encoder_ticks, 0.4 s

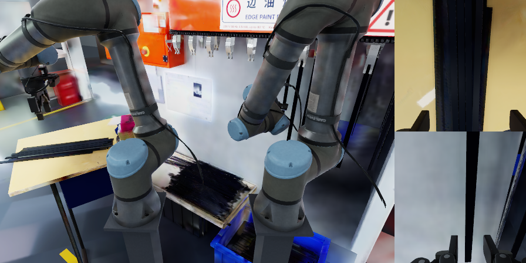R joints -54 -92 -154 10 32 52, 481 -319 169, 74 -53 -42, -58 -81 0, 31. L joints -23 -104 -96 -69 90 140, 345 701 181, 0 -1 -100, -96 -29 1, 88. Camera -552 -14 577, 88 6 -46, 5 -100 -2
1435,1001,291,2160,2415,2643,31,1790,866,955,1265,3075,3645,88

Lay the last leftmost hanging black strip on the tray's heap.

1392,958,318,2228,2440,2582,32,1790,866,955,1265,3075,3645,88
